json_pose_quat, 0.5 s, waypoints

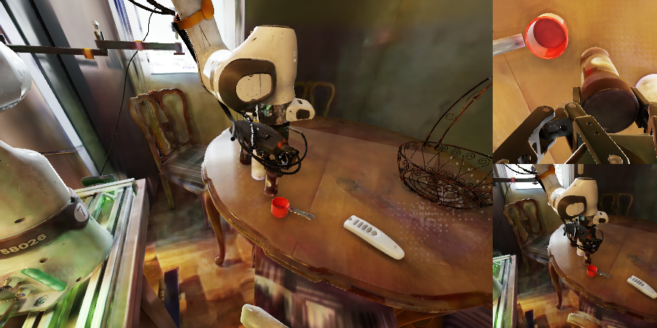R 497 59 106, 13 5 -99, -39 92 0, 50. Camera 255 -316 412, 31 78 -55, 93 -37 1
{"arm": {"position": [0.497, 0.059, 0.106], "rotation": [0.070, -0.199, 0.977, 0.013], "gripper": 0.050}}

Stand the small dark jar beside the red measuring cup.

{"arm": {"position": [0.503, 0.059, 0.095], "rotation": [0.071, -0.199, 0.977, 0.016], "gripper": 0.009}}
